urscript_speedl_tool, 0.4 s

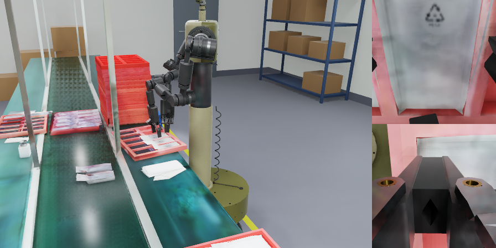R -126 791 2044, -2 96 -28, -89 -15 -44, 0. L -191 810 2012, 12 99 7, -48 0 88, 74. Base. Camera 849, 0 34 94, 100 0 0

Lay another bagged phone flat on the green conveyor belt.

speedl(in_tool([-0.001, 0.006, 0.010, 0.00, 0.00, 0.00]), a=5) # right
rq_move(255) # right
speedl(in_tool([-0.004, -0.003, 0.006, 0.00, -0.01, 0.01]), a=5) # left
rq_move(5) # left
set_base([0.000, 0.000, 0.000])
